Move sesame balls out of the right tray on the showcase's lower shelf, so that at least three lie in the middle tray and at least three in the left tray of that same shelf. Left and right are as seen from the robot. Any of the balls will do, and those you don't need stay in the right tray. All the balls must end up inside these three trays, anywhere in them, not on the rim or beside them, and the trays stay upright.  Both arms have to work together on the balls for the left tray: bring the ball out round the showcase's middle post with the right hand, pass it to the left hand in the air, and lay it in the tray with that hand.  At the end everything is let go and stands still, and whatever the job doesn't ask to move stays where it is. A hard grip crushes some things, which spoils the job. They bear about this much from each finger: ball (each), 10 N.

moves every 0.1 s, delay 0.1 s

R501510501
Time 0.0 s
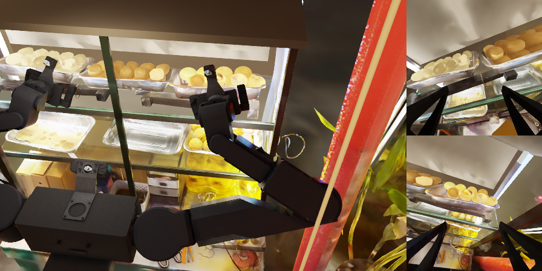C543 R512659460513536593596473497099e563675376 L387674497516536592591530473099e309670446

R500522502499500502500
R501543503498501503500
R501556504498502503500
R500569503496501503500
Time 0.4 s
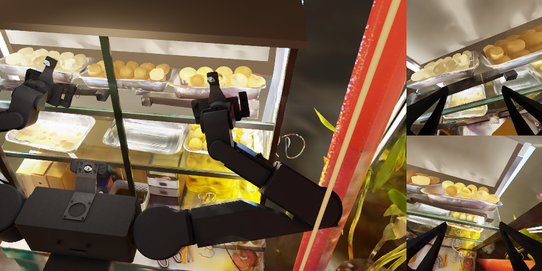C543 R514673462514534593598479493099e564679375 L387674497516536592591530473099e309670446

R499573503496500504500
R501575502495501504500
R500575502495501504500
R499574504495501504500
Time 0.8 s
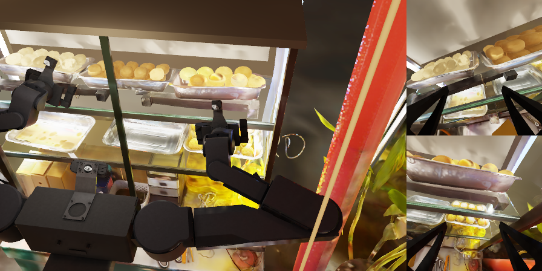C543 R515695465514534593598485491099e565684376 L387674497516536592591530473099e309670446

R500575505495501505500
R500574507495501505494
R499574509494501505494
R499570515493501505500
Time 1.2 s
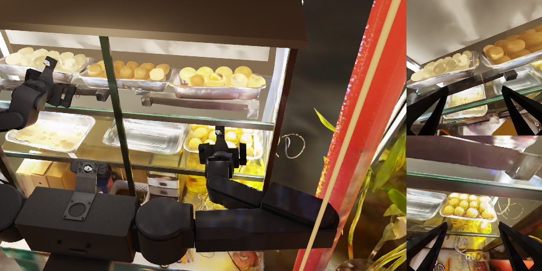C543 R517721468515534593599491488093e565690382 L387674497516536592591530473099e309670446

R500567519493500505500
R502554522493501505494
R506546521491503504494
R503525527491501504490
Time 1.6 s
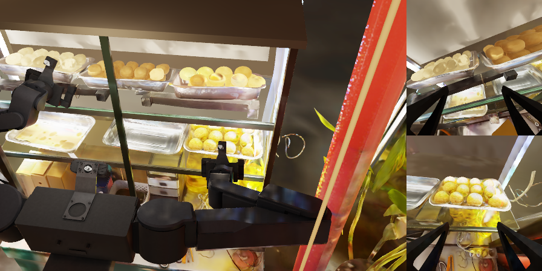C543 R518742475514543589599495487087e565696390 L387674497516536592591530473099e309670446

R502517527488501505493
R505502527491502503500
R503492528494501503500
R500494517496501502500
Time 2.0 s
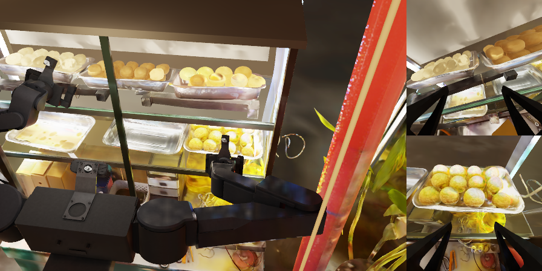C543 R520747483512558580599499486080e564697396 L387674497516536592591530473099e309670446

R499495510
R495498504
R495498504
R495498504
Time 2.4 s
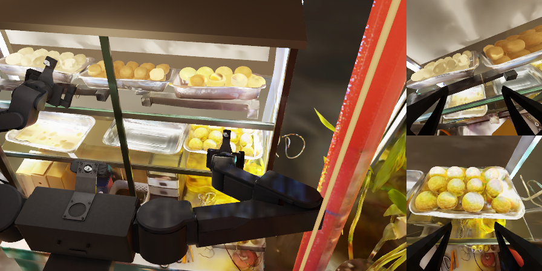C543 R520746484513559580599499485080e563697398 L387674497516536592591530473099e309670446

R495498504
R496499502
hold
hold
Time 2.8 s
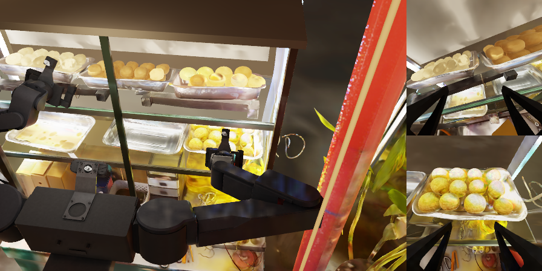C543 R519746485512558580599499486080e563696399 L387674497516536592591530473099e309670446

hold
R501501504497500501500
R503501508494501501500
R506499517492503501500
R505500521490503501500
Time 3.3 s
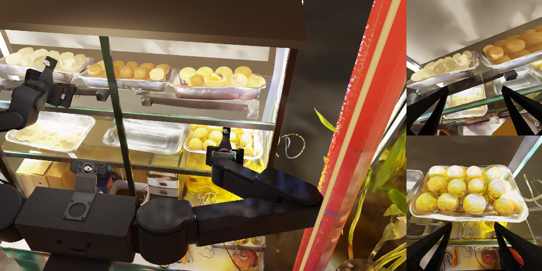C543 R520746488512566575599500484080e562696401 L387674497516536592591530473099e309670446

R505499522495502500500
R506499519
R505503509
R503502503
